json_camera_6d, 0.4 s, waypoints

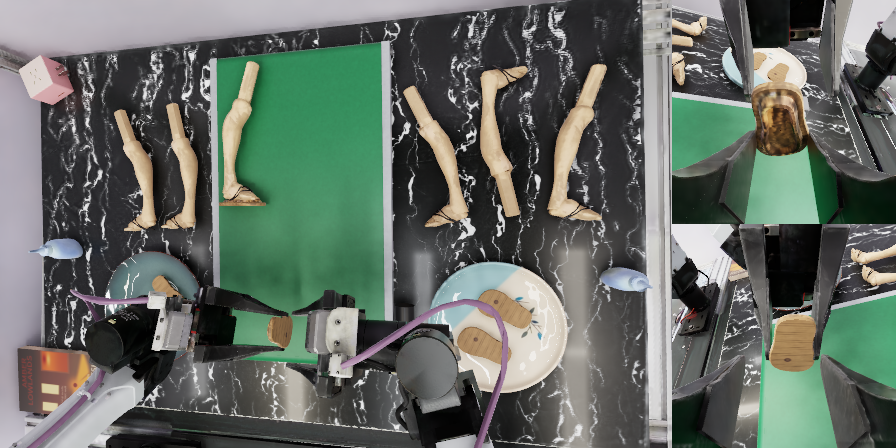R -51 152 538, -97 1 24, 6 -96 26, 62. L -86 150 576, 97 5 -24, -11 96 -26, 43. Camera 705, -20 1 -98
{"right": {"position": [-0.051, 0.152, 0.538], "rotation": [-0.237, -0.271, -0.933, 0.062, -0.962, 0.264], "gripper": 0.062}, "left": {"position": [-0.086, 0.150, 0.576], "rotation": [-0.215, -0.274, -0.938, -0.111, 0.961, -0.255], "gripper": 0.043}}

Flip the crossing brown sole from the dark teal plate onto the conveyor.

{"right": {"position": [-0.068, 0.146, 0.541], "rotation": [-0.222, -0.265, -0.938, 0.085, -0.964, 0.252], "gripper": 0.062}, "left": {"position": [-0.086, 0.151, 0.575], "rotation": [-0.213, -0.270, -0.939, -0.112, 0.962, -0.251], "gripper": 0.000}}
